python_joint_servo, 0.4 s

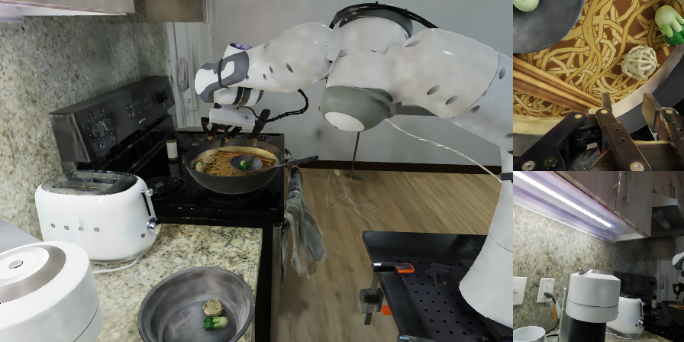R joints -1 66 -60 -73 65 132 7, 649 -533 133, 30 -27 -91, 93 28 22, 36. Camera 462 489 491, 4 -91 -41, -100 -5 0
arm.servo_j([-0.025, 1.149, -1.046, -1.275, 1.142, 2.301, 0.121])
arm.gripper.move(0.036)

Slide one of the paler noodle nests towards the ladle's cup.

arm.servo_j([-0.115, 1.215, -1.023, -1.114, 1.162, 2.280, 0.220])
arm.gripper.move(0.020)
